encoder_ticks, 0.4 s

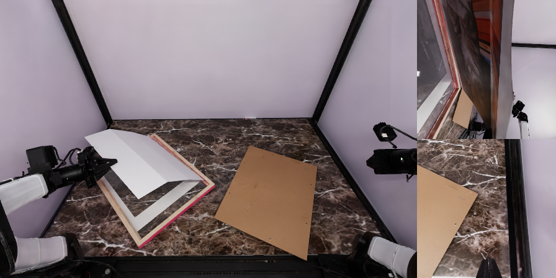R joints -29 55 55 -57 -21 -27, 235 -481 203, 63 1 -78, 0 -100 -1, 0. L joints 24 65 27 -5 78 -51, 266 334 179, 53 -84 -15, 13 -9 99, 1. Camera -177 16 671, 75 1 -66, 0 -100 -1
1713,2669,2671,1404,1811,1737,0,2323,2786,2356,1993,2939,1467,1

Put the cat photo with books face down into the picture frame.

1713,2669,2671,1404,1811,1737,0,2326,2796,2356,2013,2974,1466,0
